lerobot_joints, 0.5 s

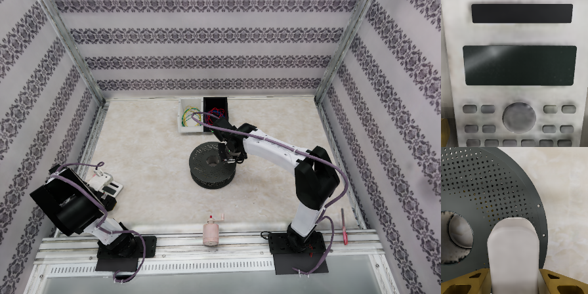R joints 42 99 78 -51 13 36, 307 -74 124, 36 3 -93, 7 -100 -1, 29. L joints 48 85 39 -40 13 72, 181 441 14, 19 -10 -98, -44 -90 1, 92. Camera -193 -11 916, 57 -3 -82, -3 -100 1
{"right_j1.pos": 41.8, "right_j2.pos": 98.9, "right_j3.pos": 77.7, "right_j4.pos": -51.0, "right_j5.pos": 12.5, "right_j6.pos": 35.9, "right_grip.pos": 31, "left_j1.pos": 48.3, "left_j2.pos": 85.0, "left_j3.pos": 39.1, "left_j4.pos": -40.4, "left_j5.pos": 13.0, "left_j6.pos": 71.9, "left_grip.pos": 99}

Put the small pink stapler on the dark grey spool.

{"right_j1.pos": 43.5, "right_j2.pos": 101.0, "right_j3.pos": 74.2, "right_j4.pos": -45.3, "right_j5.pos": 16.4, "right_j6.pos": 41.0, "right_grip.pos": 19, "left_j1.pos": 48.3, "left_j2.pos": 85.0, "left_j3.pos": 39.1, "left_j4.pos": -40.3, "left_j5.pos": 12.8, "left_j6.pos": 71.9, "left_grip.pos": 100}
